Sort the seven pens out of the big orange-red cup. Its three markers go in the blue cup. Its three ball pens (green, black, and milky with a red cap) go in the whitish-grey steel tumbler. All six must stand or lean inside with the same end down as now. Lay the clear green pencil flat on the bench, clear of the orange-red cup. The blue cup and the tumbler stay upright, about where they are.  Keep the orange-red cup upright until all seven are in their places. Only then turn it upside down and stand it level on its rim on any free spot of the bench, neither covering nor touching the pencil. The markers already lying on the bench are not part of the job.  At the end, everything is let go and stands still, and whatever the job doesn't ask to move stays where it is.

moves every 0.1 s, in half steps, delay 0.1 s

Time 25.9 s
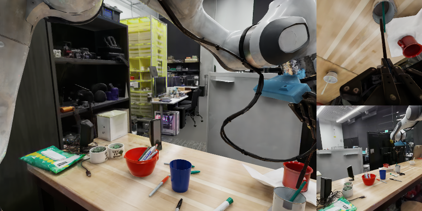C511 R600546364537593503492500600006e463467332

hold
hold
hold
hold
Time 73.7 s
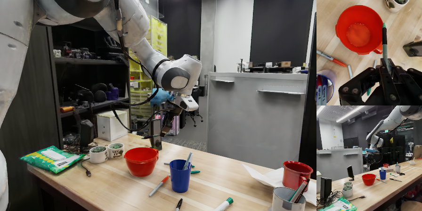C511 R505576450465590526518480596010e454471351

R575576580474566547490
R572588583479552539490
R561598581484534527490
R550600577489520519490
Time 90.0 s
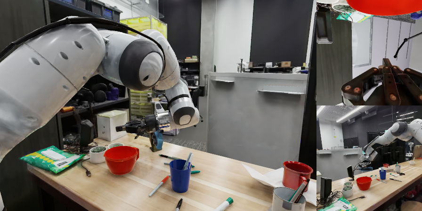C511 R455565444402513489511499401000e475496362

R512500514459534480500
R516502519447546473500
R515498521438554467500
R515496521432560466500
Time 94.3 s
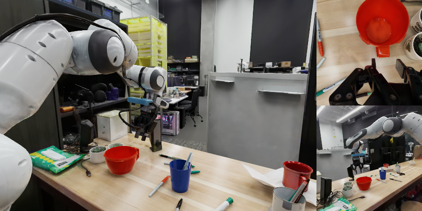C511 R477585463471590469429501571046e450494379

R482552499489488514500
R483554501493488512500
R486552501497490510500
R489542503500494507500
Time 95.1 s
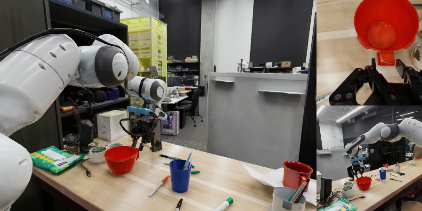C511 R473596461467586461426503568046e451501383

R498504508505496503500
R498504508505496503500
R498504508505496503500
R498504508505498503500
R500504507
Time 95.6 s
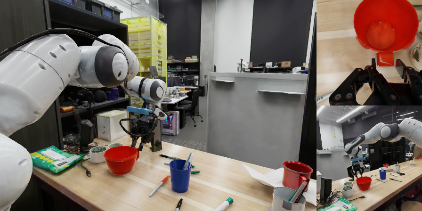C511 R473596461467586461426502567046e451502383

R504504505504500500460
R503504502503500502460
R503502499502500501460
R499502497500500500467
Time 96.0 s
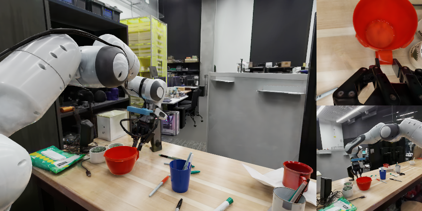C511 R473596462466586462425500566030e452502383

R498484499500500500470
R497468498501498498470
R492438493509486496470
R491412488519476492490
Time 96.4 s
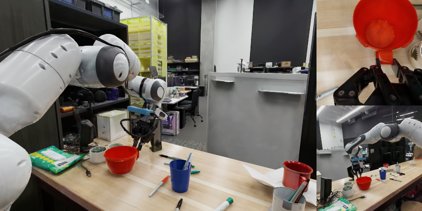C511 R473595463466587463424499566030e451499381

R486396477535454484490
R479392462547436479490
R467394443557422476490
R459396424560414473490
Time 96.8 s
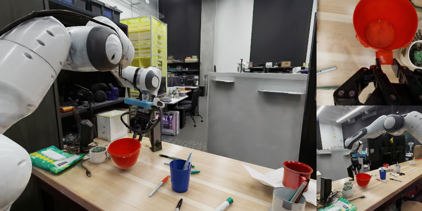C511 R473582468481596479410491542030e446485372

R457410409565412478490
R455432389561410483490
R455464377561410495490
R458484384557418506490
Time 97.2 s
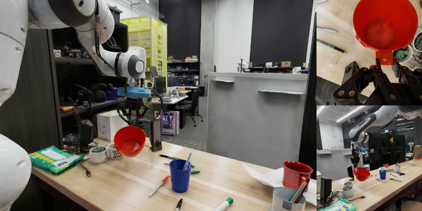C511 R468567465492599510400493495030e437466353

R473488409547438507490
R479484429545444511490
R482482449537456508490
R476480458540450515490
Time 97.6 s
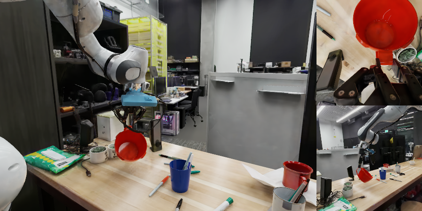C511 R465567457481595526407491465030e433459340

R480482467533458511490
R477480465541446520490
R471478459547432531490
R462478454549420546490
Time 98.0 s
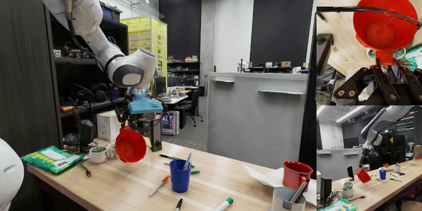C511 R462566453464585537422493438030e434458337

R465478453550412556490
R471486464544412566490
R476494478538412572490
R478502489531414572490
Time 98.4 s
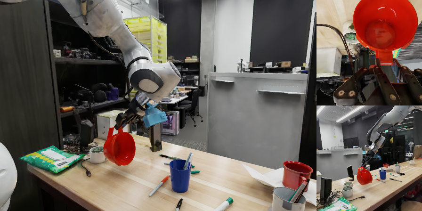C511 R455563443427562528458492409030e442463343

R481508496527416572490
R487510499520426563490
R491508495515434553490
R498502496511450539490
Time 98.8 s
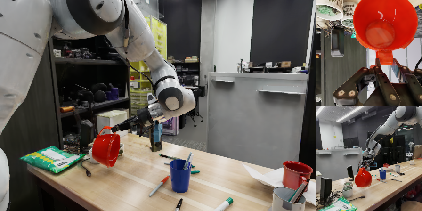C511 R451566442405532503495496400030e458477358

R503494495509460528490
R510486495507474516490
R511480493504482509490
R511478493502488504490
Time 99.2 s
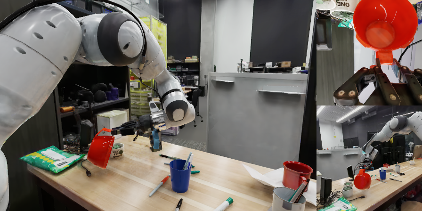C511 R450568442403522492508499400030e465487365

R509478489501490503490
R506482487499492502490
R504484486498492503490
R502488489498494503490
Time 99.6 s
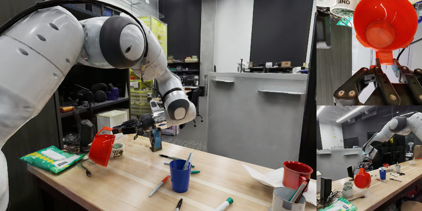C511 R451566442403521489511500401030e465488365

R501494494
hold
hold
hold
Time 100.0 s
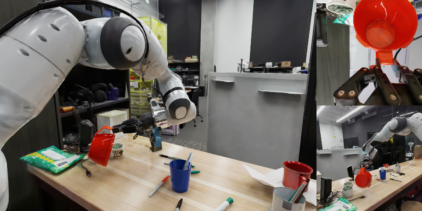C511 R452565441403520487513500401030e466489365

hold
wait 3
R500514500
R500532500
R521550503500500496490
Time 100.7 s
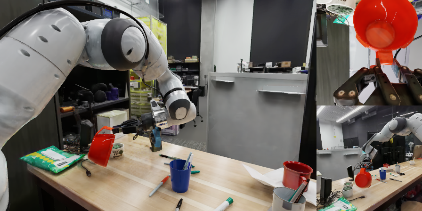C511 R452566440403520487513500401030e466490366

R543564510501502494490
R574568517504502486490
R594568522506502483490
R604570525509502473490
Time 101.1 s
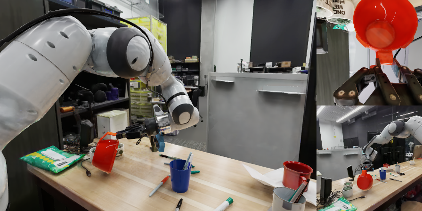C511 R459573440404523486513498401030e469495367

R608576525509502466490
R602594524509500454490
R597610525510500445490
R583626524510498436490
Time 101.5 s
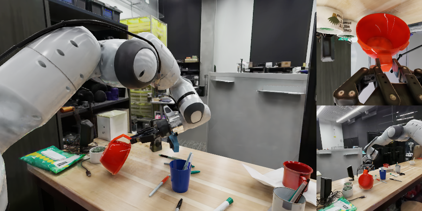C511 R471578442407535488512499401030e472500368

R573636523511498432490
R552636518512496430490
R536626510511496432490
R519600500510496441490
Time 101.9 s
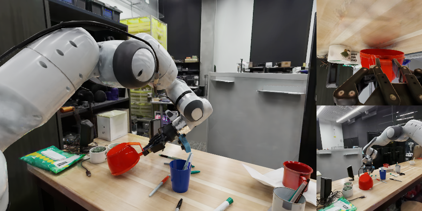C511 R484598447424564491511499401030e470499370

R512574488509496450490
R509552482509496459490e457436486
R511538478507498465490e465440481
R506524478507498474490
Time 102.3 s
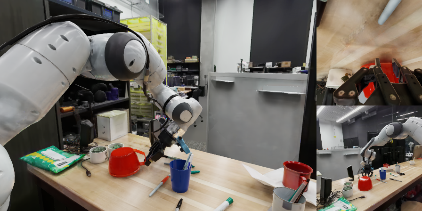C511 R485608448438578491512499401030e465495371

R503512479506498483490
R502506480504498486490
R501504482503498490490
R500504484503498490526
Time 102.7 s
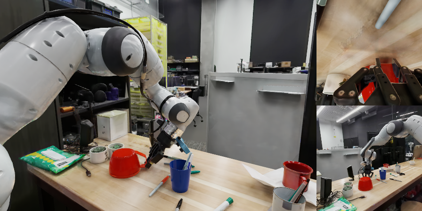C511 R486609447441580492512499401030e464493370

R499504486503498490526
R498504485502498492526
R493502484502500497518
R501488487500500500509
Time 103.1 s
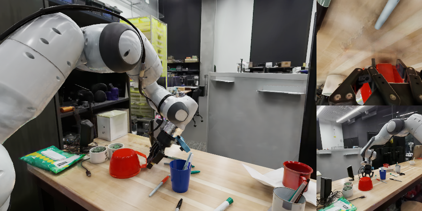C511 R486609447445583493513500401056e463491369

R513476489
R530448497498500499500
R538424502498500499500
R536392503499500490500e492462470
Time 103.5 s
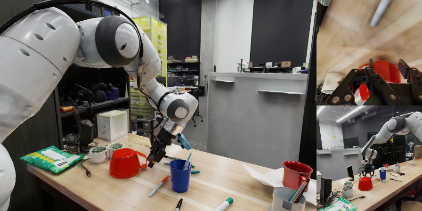C511 R489605446446584494513501401056e461488367

R535366504500500484500e480446460
R526358504499502478500
R513358501499504478500
R501390494496504484500
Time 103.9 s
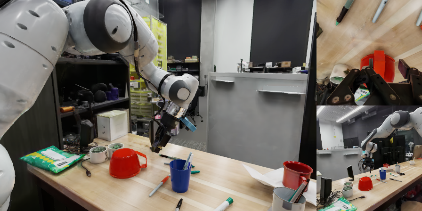C511 R496585448458591497515503401056e457479362

R493422491495504490500
R490462489493504496500
R492490490492506502500
R493506491491506504500
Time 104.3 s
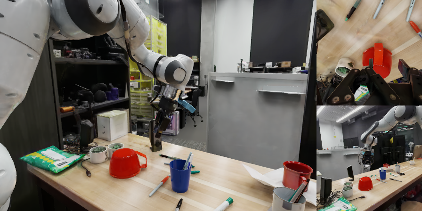C511 R496574447464593498515503401056e453473357

R494510494492506505500
R497508498492506505500
R497504501493506503500
R499502502495504504500
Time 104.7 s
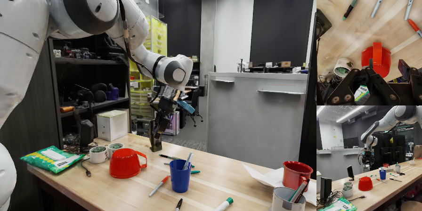C511 R495575446464593497514502401056e453473357

hold
R502502504
R505502508
R505502508
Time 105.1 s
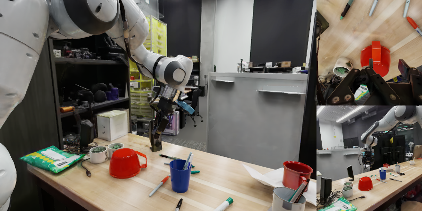C511 R495575446463593495513500401056e453473357

R505500508
R503500507
R502498504
hold
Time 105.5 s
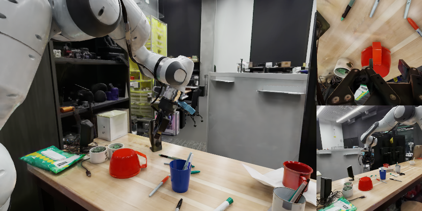C511 R496575446462593495513500401056e454474358

hold
hold
hold
hold
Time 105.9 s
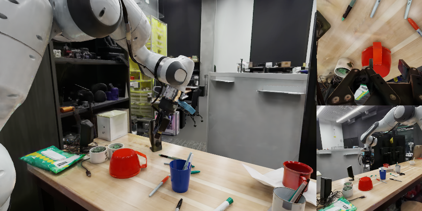C511 R496575447462593495513500401056e454474358

hold
hold
hold
hold
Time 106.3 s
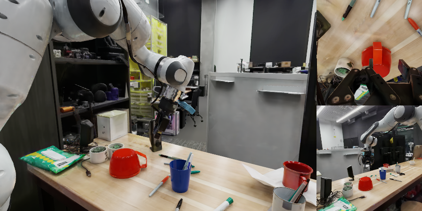C511 R496575447462593495513500401056e454474358

hold
hold
hold
hold
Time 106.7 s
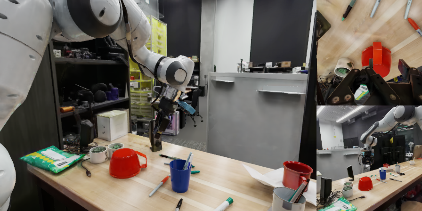C511 R496575447462593495513500401056e454474358

hold
hold
hold
hold
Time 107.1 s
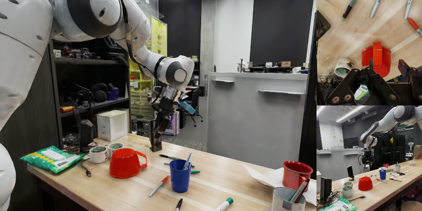C511 R496575447462593495513500401056e454474358

done
